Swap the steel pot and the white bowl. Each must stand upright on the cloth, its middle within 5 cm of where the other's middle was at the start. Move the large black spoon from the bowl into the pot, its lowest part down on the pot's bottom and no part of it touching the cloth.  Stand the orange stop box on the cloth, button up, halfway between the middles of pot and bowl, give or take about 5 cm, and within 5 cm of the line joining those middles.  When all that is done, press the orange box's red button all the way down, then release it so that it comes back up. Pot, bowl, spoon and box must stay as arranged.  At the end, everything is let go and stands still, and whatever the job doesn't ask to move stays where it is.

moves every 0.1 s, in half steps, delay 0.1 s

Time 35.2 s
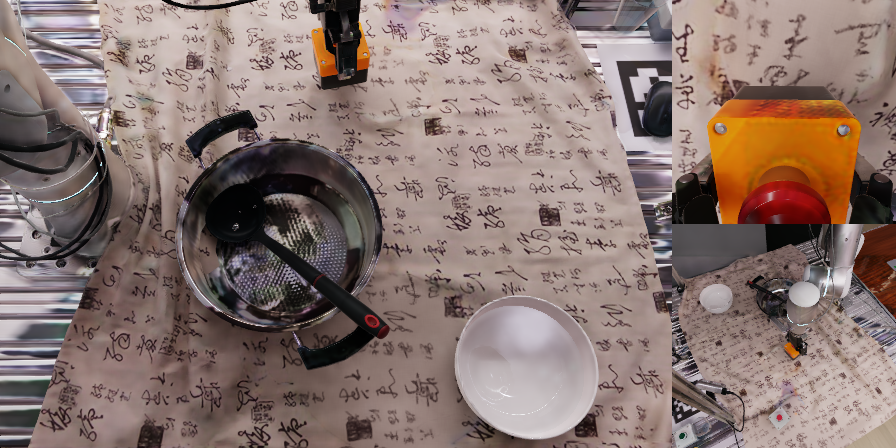C569 R496691395500600500476500597073e434516339

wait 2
R508502489500498500490
R515502477500496500490
R535502449500490500490
R552502425500482500490
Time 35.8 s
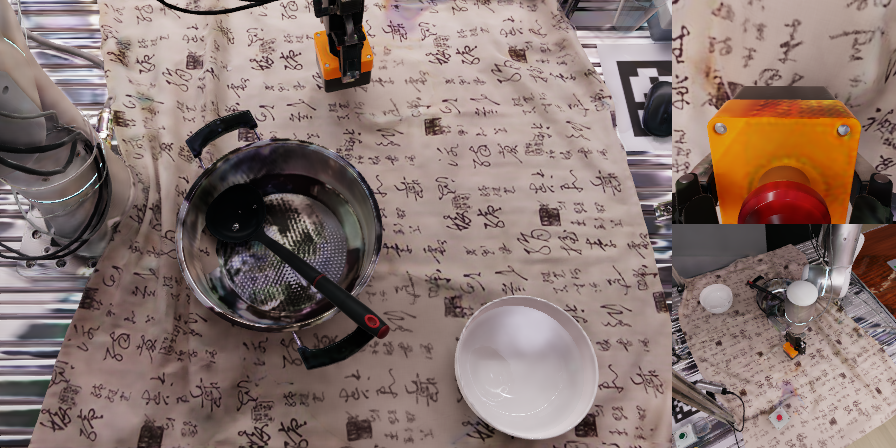C569 R498691392500600500471500596073e434516338

R569500398500476500490
R578502384500468500490
R583504375500464500490
R582506374498462501490
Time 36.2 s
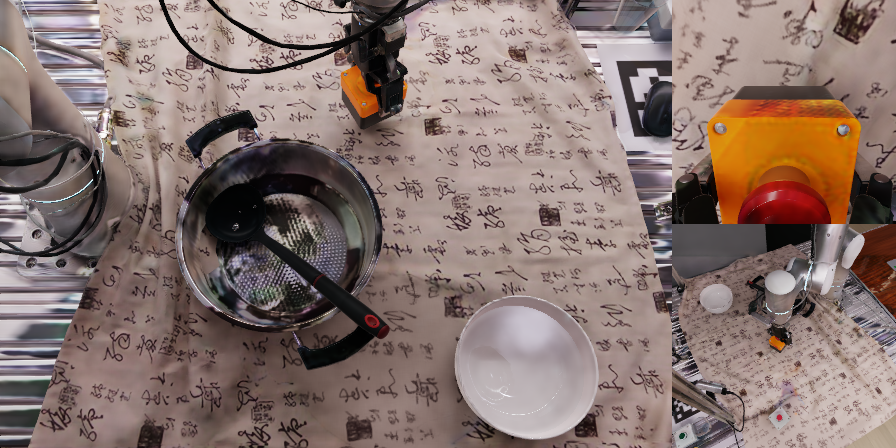C569 R511690374501600501447500585073e435516334

R580506375498462501490
R582506378500460500490
R583510375500462500490
R583512375500466500490
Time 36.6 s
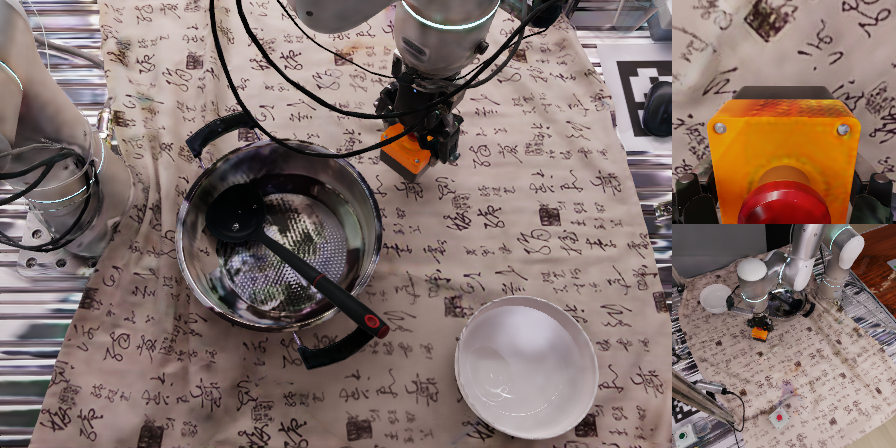C569 R526690352501600500421501562073e441518329

R577520383499472503490
R574528389499478503490
R553540424500488500490
R529550452500496500490
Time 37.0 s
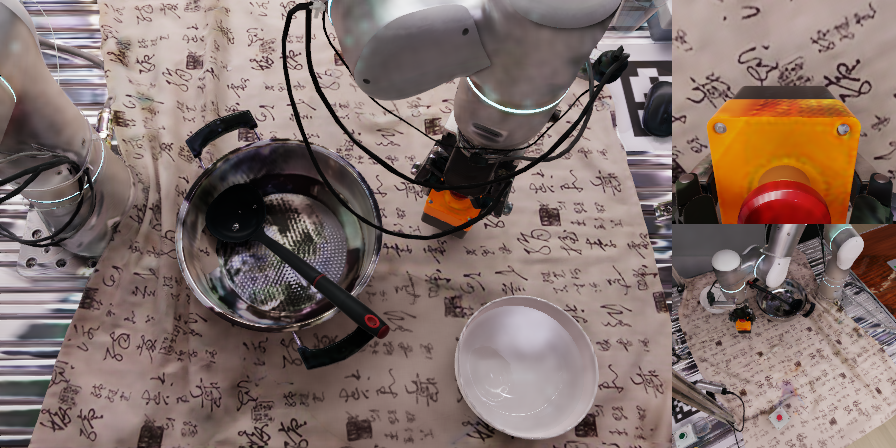C569 R541693331501600500410501543073e450523323

R504548480
R495540494
R496524497501500502522
R495516498501500502522
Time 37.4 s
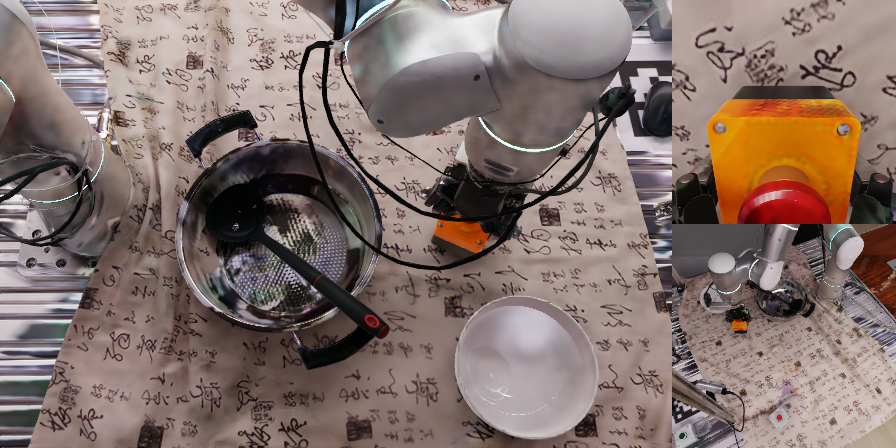C569 R544699327501600500409501542073e456526321

R495510498499500503522
R496508500499500503515
R496508502
R496508502
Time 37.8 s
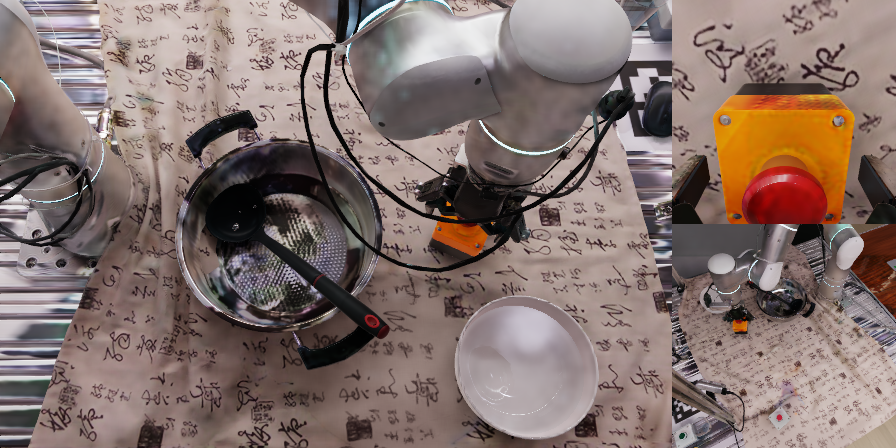C569 R544700327500600500409500542095e457527321

R496506500
hold
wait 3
R500486500
R500472500
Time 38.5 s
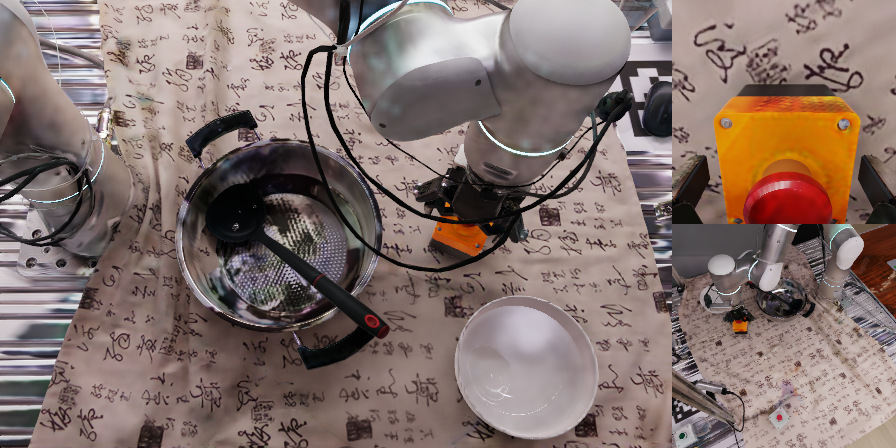C569 R543701327499600500409500542095e456526321

R505428502
R513394503
R504380500504492498500
R487386497506484504500
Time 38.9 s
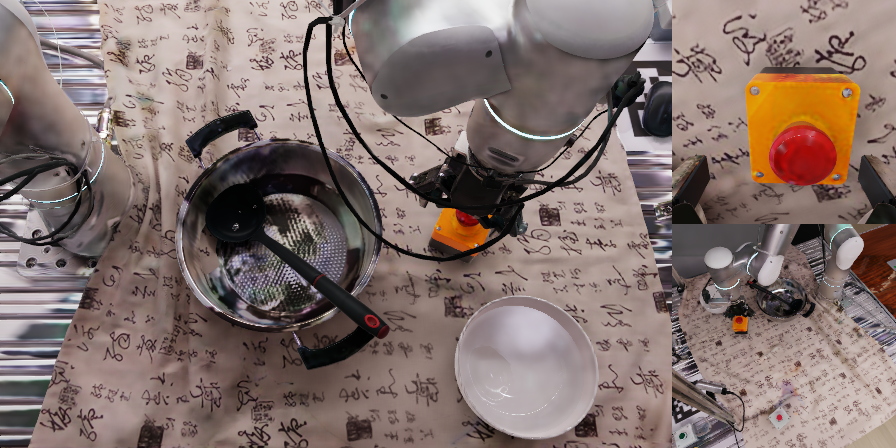C569 R540690326496600500409496540095e449523321

R452414489508468516466
R429434484511452526466
R420458484508452529466
R425472484505456527485
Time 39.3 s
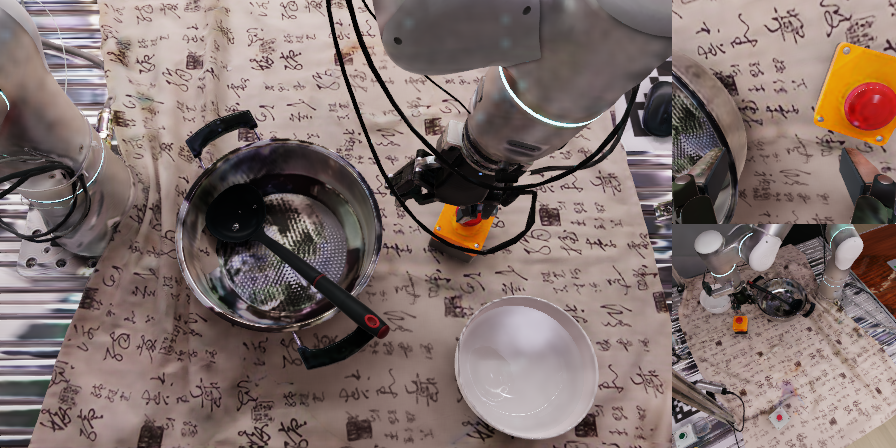C569 R525677323479598502403479513068e440519319

R448494490502470517500
R470510497500486509500
R483510497500494504500
R487506500
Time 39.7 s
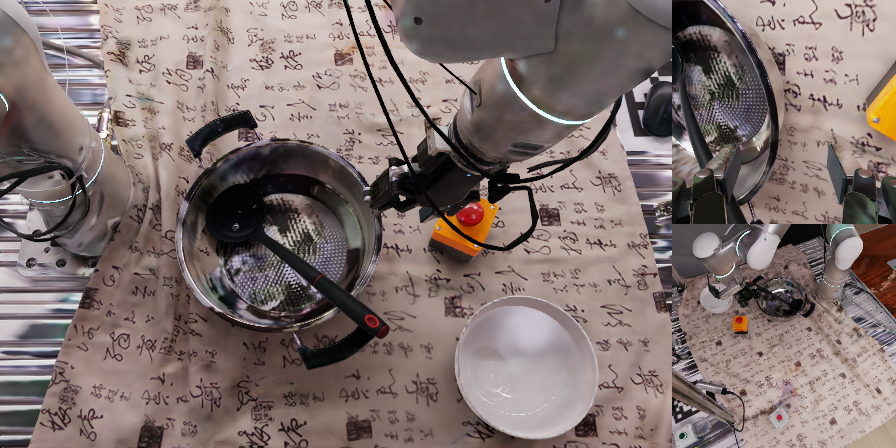C569 R516675321469595498405469496061e440519318

R496502502
hold
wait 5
R496506500
R488514499
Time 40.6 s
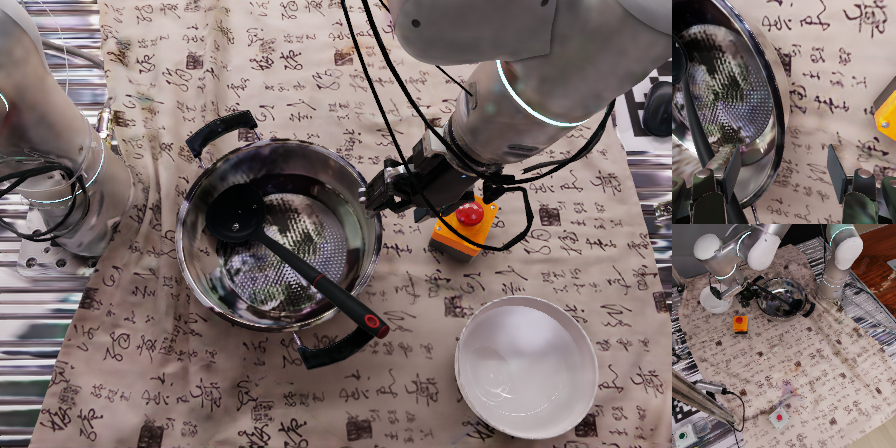C569 R515676321468595498405468495061e440519318

R479538499
R472558498
R463570498
R460574496
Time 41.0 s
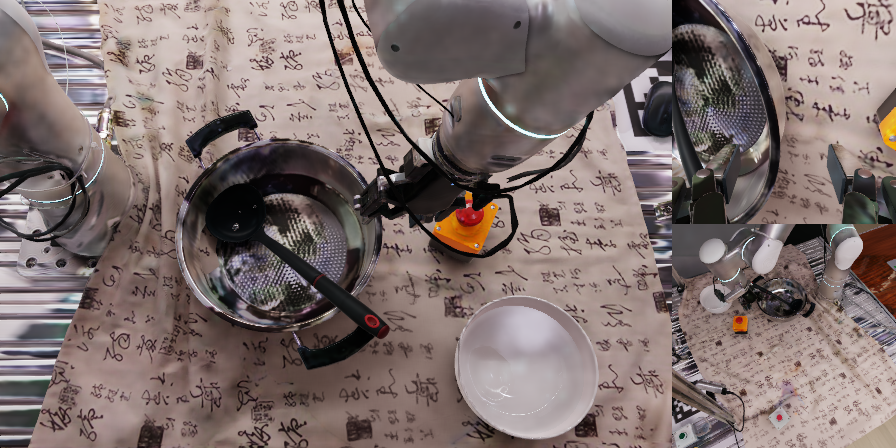C569 R513683322469595498405469494061e442520318

R469556496
R474538497
R488518499499502503460
R496508500499500503460
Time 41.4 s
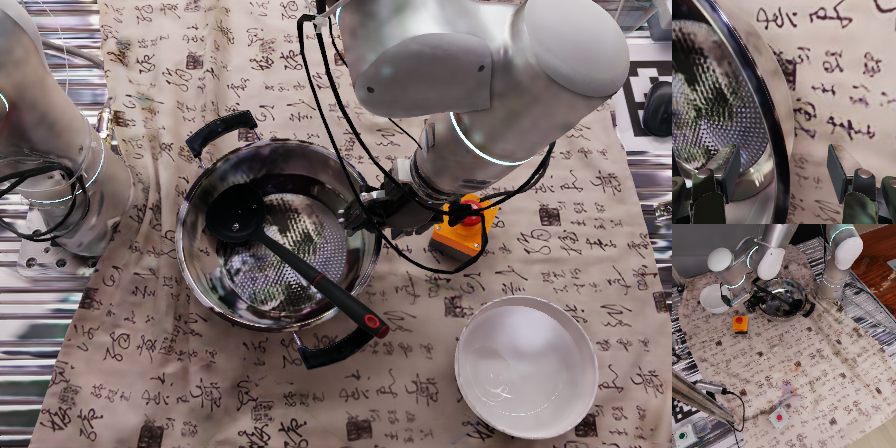C569 R508693321468595498405468495060e446522317

R500502500500500500460
R503500501500500500460
R500498500500500500478
R500498500500500500483
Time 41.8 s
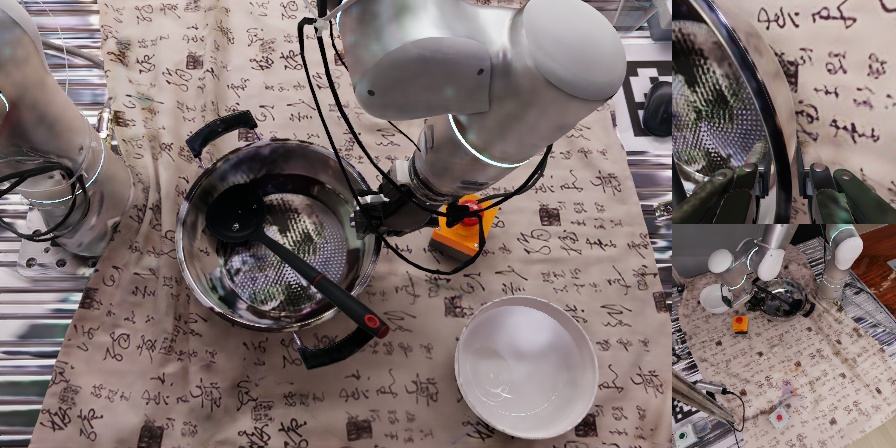C569 R508693321467595498406467495015e447522317

R500498500500500500489
R500498500500500500489
R500498500500500500489
R500490500
